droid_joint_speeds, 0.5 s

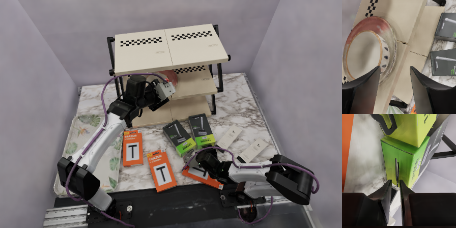R joints 53 71 12 14 38 -60, 242 -195 40, 82 8 -56, 56 8 83, 12. L joints -33 94 93 -26 14 38, 404 27 301, 61 -66 -44, -78 -40 -48, 50. Camera -140 20 962, 55 -4 -83, -10 -99 -2

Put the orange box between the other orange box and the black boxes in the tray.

[0.00, -0.02, 0.00, -0.01, -0.01, -0.01, 1.00, -0.01, -0.19, -0.26, -0.17, 0.14, -0.07, 0.25]
